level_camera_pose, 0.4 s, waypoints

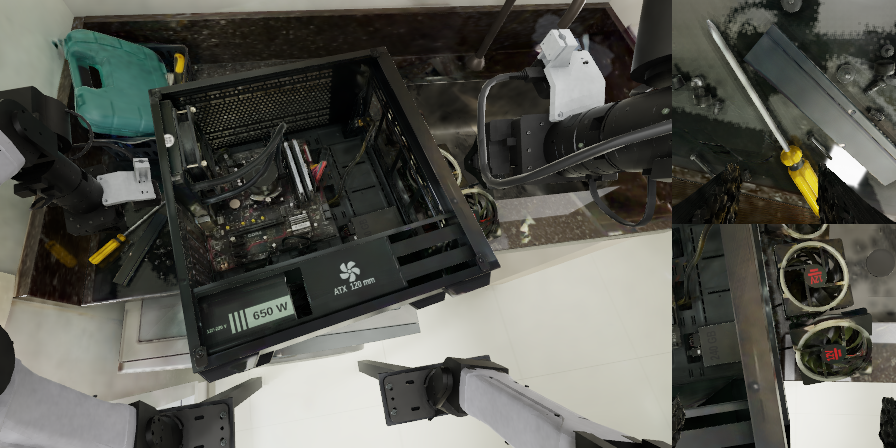R 233 314 218, -9 90 43, 99 2 15, 94. L -351 543 218, -3 100 2, 40 3 -92, 39. Camera 613, 7 93 37, 100 -7 0
R558578304491590543599502515094 L412636304497600502540503408039

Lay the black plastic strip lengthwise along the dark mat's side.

L413638291504599511585502448040
